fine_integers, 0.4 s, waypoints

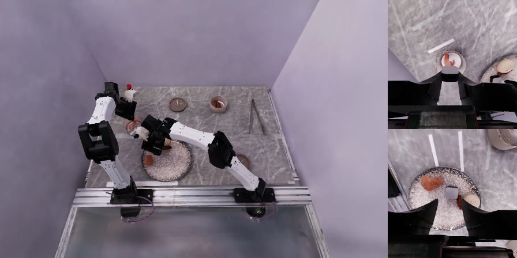R 236 198 80, 4 48 -88, 99 -12 -3, 64. L 410 356 119, 41 -19 -89, -42 -91 0, 39. Camera -177 20 954, 52 -2 -86, -1 -100 2
23602,19758,7971,-20644,-18108,-5031,6416,40956,35645,11939,28937,-6371,6986,3934

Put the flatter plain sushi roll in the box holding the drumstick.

23951,20726,2509,-21525,-17627,-5187,6348,40877,35544,11767,28974,-6336,6914,3306
